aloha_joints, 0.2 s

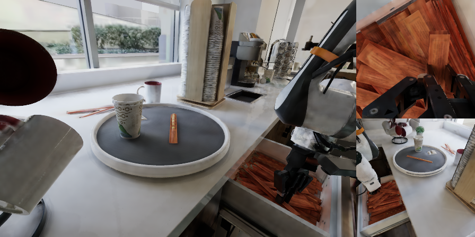R joints 7 9 -7 -162 86 165 -41, 315 -22 96, 13 24 -96, 68 68 26, 21. Camera 432 448 498, 41 -82 -40, -89 -46 4
[0.124, 0.156, -0.128, -2.823, 1.501, 2.880, -0.714, 0.24]

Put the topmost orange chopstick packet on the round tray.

[0.150, 0.033, -0.140, -2.903, 1.180, 2.922, -0.314, 0.00]
